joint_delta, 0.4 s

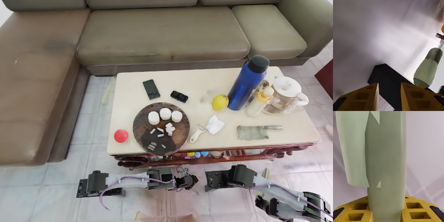R joints -119 178 76 19 -22 -83, -99 -617 101, 28 -27 -92, -57 -82 7, 16. L joints -86 206 122 47 -3 -114, 47 -218 72, 12 -78 -61, 43 -51 74, 19. Camera -107 -3 1290, 53 -3 -85, -6 -100 0

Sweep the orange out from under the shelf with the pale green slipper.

R578457500584599550484 L500500500500500500499
